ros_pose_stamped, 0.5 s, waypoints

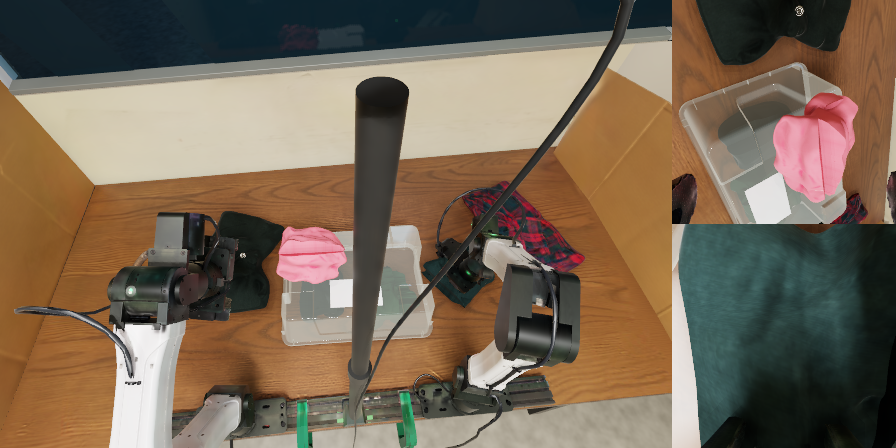R 281 -309 41, 18 5 -98, 53 -85 6, 32. L 208 218 323, 50 -10 -86, 84 -18 51, 92. Camera -110 26 925, 56 -3 -82, -8 -100 -3
right_pose: {position: {x: 0.2806, y: -0.3091, z: 0.0410}, orientation: {x: 0.956, y: 0.278, z: 0.095, w: 0.001}}
right_gripper: {position: 0.0318}
left_pose: {position: {x: 0.2079, y: 0.2178, z: 0.3228}, orientation: {x: 0.750, y: 0.605, z: 0.172, w: 0.203}}
left_gripper: {position: 0.0920}

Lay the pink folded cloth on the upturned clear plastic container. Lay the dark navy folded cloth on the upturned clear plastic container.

right_pose: {position: {x: 0.2778, y: -0.3071, z: 0.0422}, orientation: {x: 0.956, y: 0.277, z: 0.094, w: -0.004}}
right_gripper: {position: 0.0000}
left_pose: {position: {x: 0.2079, y: 0.2178, z: 0.3227}, orientation: {x: 0.750, y: 0.605, z: 0.171, w: 0.203}}
left_gripper: {position: 0.0928}
